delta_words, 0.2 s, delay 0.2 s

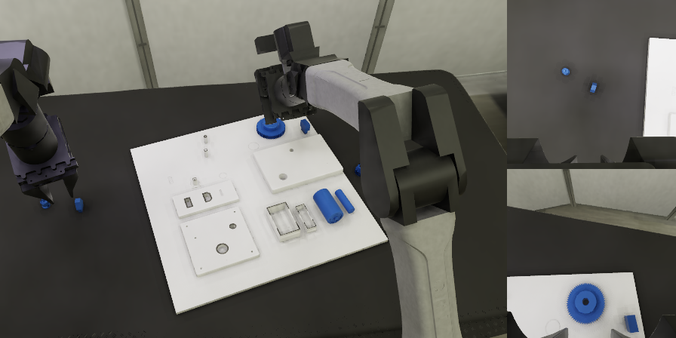R 51 636 701, -20 71 68, 96 -1 30, 48. L -303 569 454, -14 94 32, 91 0 42, 26. Camera 711, -1 75 66, 100 1 0

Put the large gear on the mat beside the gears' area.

R left 7 down 6 away 1 tipnear 1 ccw 1 open 1 L right 0 tipaway 0 close 1
